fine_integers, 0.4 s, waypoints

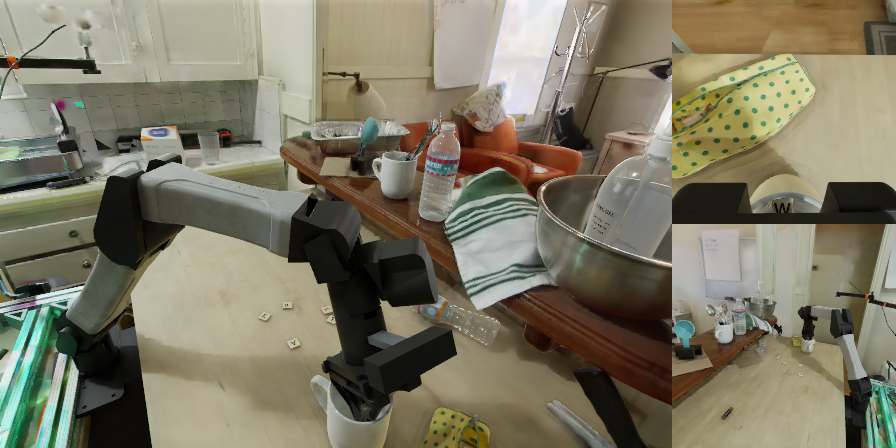R 313 -384 67, -2 -51 -86, -100 2 2, 15. Camera 125 -590 488, 48 74 -47, 85 -53 3
31332,-38369,6712,18964,-19276,5043,1493

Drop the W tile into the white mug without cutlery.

30962,-38036,6974,19200,-19268,5176,892
